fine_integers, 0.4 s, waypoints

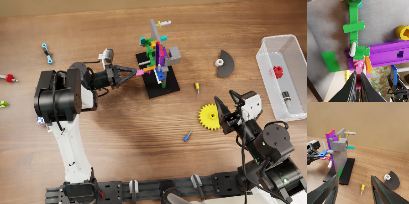R 217 -169 241, 93 33 -14, 34 -94 0, 44. L 394 90 101, 21 -98 0, -19 -4 98, 7. Camera -41 47 891, 37 -2 -93, -8 -100 -1
21715,-16888,24097,-21827,-3820,-18970,4440,39400,9012,10097,15810,115,3171,714

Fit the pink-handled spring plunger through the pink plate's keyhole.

21725,-16904,24100,-21822,-3823,-18971,4486,39471,8356,10271,15813,-45,3267,424
